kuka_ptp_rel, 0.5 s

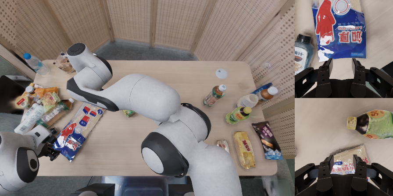R joints 21 54 30 -70 -24 117 53, 567 244 100, -3 3 -100, -73 -69 1, 40. L joints 23 -21 14 -175 7 155 20, 255 414 99, 4 -1 -100, -58 -82 -2, 40. Camera 198 -21 892, 38 -1 -92, 1 -100 1

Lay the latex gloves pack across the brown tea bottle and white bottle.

R: PTP_REL {A1 0.44, A2 5.25, A3 0.23, A4 5.57, A5 -1.67, A6 -0.90, A7 -10.86}
R: GRIP(40.3)
L: PTP_REL {A1 -2.29, A2 6.86, A3 1.41, A4 0.24, A5 -3.19, A6 6.11, A7 -0.35}
